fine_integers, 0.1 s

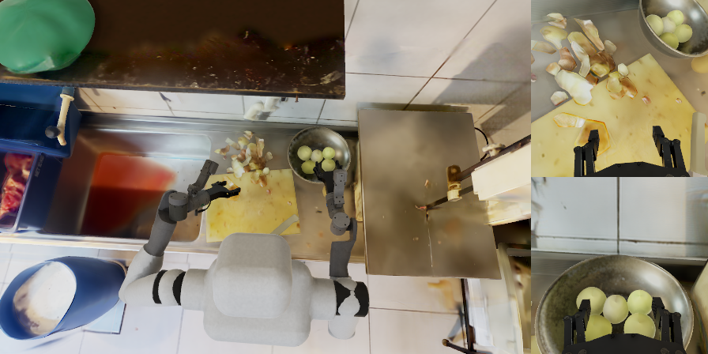R 471 -234 424, 96 12 -24, 12 -99 1, 72. L 360 134 415, 49 -56 -67, -42 -82 38, 66. Camera 44 -17 1550, 30 2 -95, 6 -100 0
47133,-23382,42352,-24222,-1577,-18875,7240,36030,13403,41498,24460,-3908,8466,6625

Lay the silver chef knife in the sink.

47133,-23382,42352,-24222,-1577,-18875,7240,31262,9642,41502,23326,-4786,6277,6108
